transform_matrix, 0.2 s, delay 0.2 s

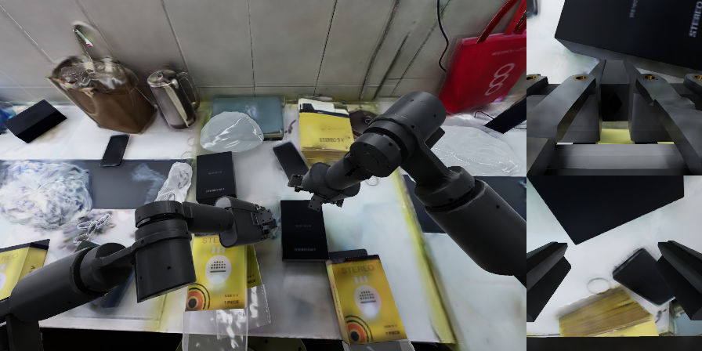R 530 -213 99, 28 4 -96, 34 93 13, 69. L 443 -100 84, 23 -43 -88, -95 -29 -10, 0. Camera 288 -99 635, 49 4 -87, 4 -100 -3
right matrix: -0.900 0.337 0.277 0.530 0.360 0.932 0.035 -0.213 -0.247 0.131 -0.960 0.099; gripper: 0.069
left matrix: 0.211 -0.951 0.225 0.443 -0.856 -0.291 -0.427 -0.100 0.471 -0.103 -0.876 0.084; gripper: 0.000

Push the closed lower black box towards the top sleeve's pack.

right matrix: -0.923 0.252 0.291 0.538 0.271 0.962 0.025 -0.207 -0.274 0.102 -0.956 0.091; gripper: 0.070
left matrix: 0.210 -0.951 0.226 0.443 -0.857 -0.291 -0.426 -0.099 0.471 -0.104 -0.876 0.084
